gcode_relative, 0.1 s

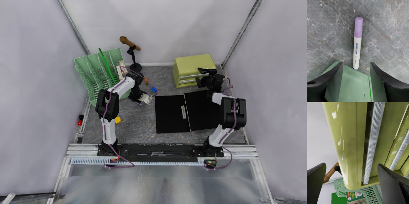R 506 -287 167, 96 14 -25, -25 -1 -97, 84. L 369 178 54, -5 -7 -100, -86 51 0, 41. Camera -165 7 948, 49 3 -87, 1 -100 -3

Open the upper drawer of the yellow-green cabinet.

T1 G91 G1 X3.5 Y0.9 Z1.4 A0.1 B-1.8 C0.1 S84.6
T2 G91 G1 X0.0 Y0.0 Z0.0 A0.0 B0.0 C0.0 S42.2
